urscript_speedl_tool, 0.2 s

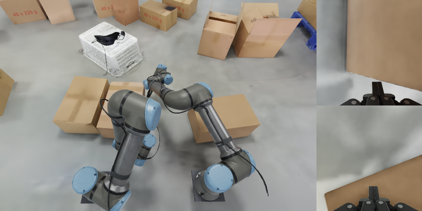R -94 1158 865, -41 80 -44, -6 -50 -86, 0. L -121 1147 522, -26 82 50, 7 -50 86, 0. Camera 1222, 0 83 56, 100 0 0

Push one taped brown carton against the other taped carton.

speedl(in_tool([0.000, -0.005, 0.015, 0.00, 0.01, 0.00]), a=5) # right
rq_move(255) # right
speedl(in_tool([0.000, -0.012, 0.023, 0.00, 0.00, 0.00]), a=5) # left
rq_move(255) # left
